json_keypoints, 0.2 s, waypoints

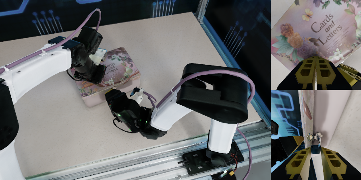R 290 -3 69, 86 35 -36, -32 -18 -93, 23. L 362 35 98, 28 -16 -95, -50 -87 0, 0. Camera -103 -8 702, 53 -13 -84, -23 -97 0
{"right": {"points": [186.2, -45.5, 112.1, 296.5, 0.9, 88.7, 282.8, -7.0, 48.4]}, "left": {"points": [329.1, 54.3, 212.1, 357.1, 26.6, 98.4, 367.2, 43.9, 98.4]}}

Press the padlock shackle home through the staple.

{"right": {"points": [185.5, -47.7, 110.9, 292.0, -3.8, 75.9, 285.6, -7.6, 57.3]}, "left": {"points": [327.4, 54.6, 208.3, 353.1, 29.3, 93.4, 363.1, 46.6, 93.5]}}
